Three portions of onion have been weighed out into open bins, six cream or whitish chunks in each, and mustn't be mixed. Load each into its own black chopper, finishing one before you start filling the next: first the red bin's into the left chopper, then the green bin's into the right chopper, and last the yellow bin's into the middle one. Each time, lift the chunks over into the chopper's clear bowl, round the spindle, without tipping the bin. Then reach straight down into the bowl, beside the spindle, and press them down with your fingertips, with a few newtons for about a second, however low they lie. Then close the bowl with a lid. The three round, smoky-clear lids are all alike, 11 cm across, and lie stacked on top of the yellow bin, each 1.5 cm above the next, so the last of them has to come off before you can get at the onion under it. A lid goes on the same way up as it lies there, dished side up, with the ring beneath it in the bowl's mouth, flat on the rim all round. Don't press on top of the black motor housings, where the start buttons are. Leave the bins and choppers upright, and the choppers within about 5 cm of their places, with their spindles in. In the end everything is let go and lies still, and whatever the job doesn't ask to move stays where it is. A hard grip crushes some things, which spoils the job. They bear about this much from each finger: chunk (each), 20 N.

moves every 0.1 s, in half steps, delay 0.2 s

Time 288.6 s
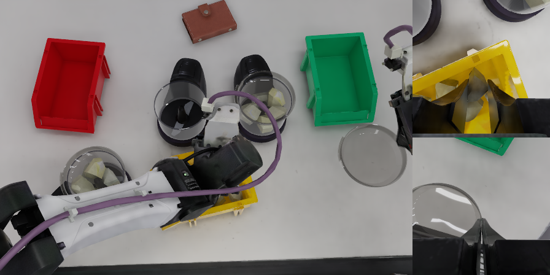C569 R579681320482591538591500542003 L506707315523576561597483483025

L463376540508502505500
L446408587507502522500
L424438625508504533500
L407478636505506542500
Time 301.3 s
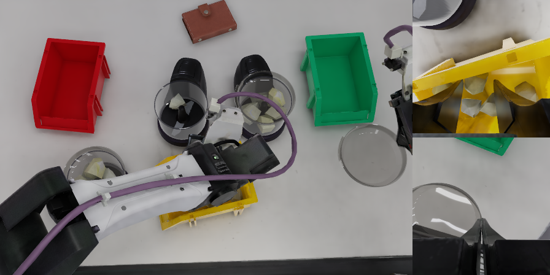C569 R579682320482591539591500542003 L496714312491585551598518489043

L498506498
L498504498
L498504498500500502495
L498502498500500502495
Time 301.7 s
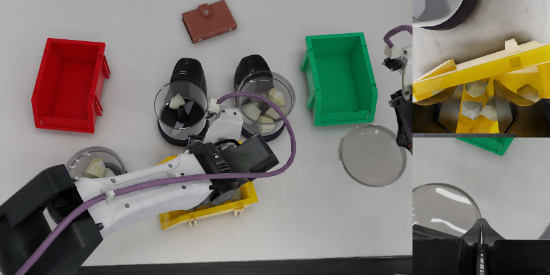C569 R579682320482591539591500542003 L495715313490586551598518489043

L498502498500500502492
L498502498500500502492
L498500500500500500492
L498500498500500500492
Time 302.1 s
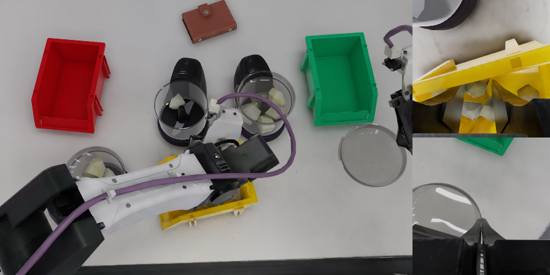C569 R579682320482591539591500542003 L495715312489586550598519489035

L498500500500500500492
L498500500500500500492
L498500500500500500495
L498500500500500500506
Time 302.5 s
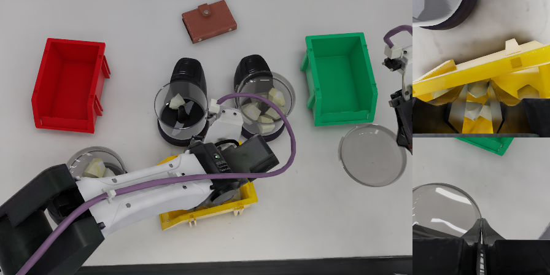C569 R579682320482591539591500542003 L495715312489586550598519489030

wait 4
L504488498502502498500
L508476497504502494500
L514448495509504487500
L519420491513506481500
L519382491518506473500
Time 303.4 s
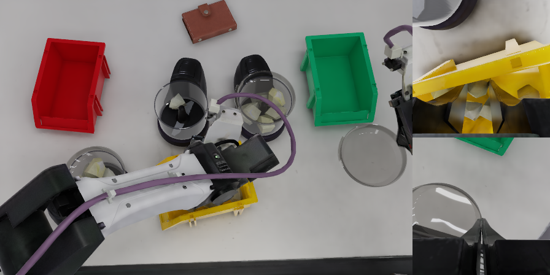C569 R579682320482591539591500542003 L495715313489586550598519489030

L515360485518506469500
L495354508503504478500
L480354531487500485500
L467386576461500487500
